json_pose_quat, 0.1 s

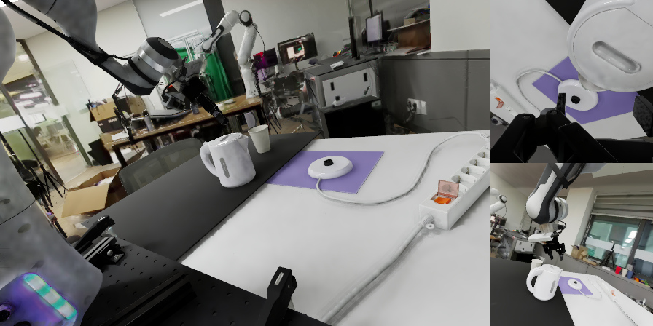R 603 183 231, 6 -55 -83, 76 57 -32, 70. Camera 15 -420 379, 67 65 -35, 59 -76 -28
{"arm": {"position": [0.603, 0.183, 0.231], "rotation": [0.144, 0.392, 0.874, -0.249], "gripper": 0.070}}

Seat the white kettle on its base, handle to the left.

{"arm": {"position": [0.591, 0.208, 0.238], "rotation": [0.124, 0.493, 0.838, -0.200], "gripper": 0.080}}
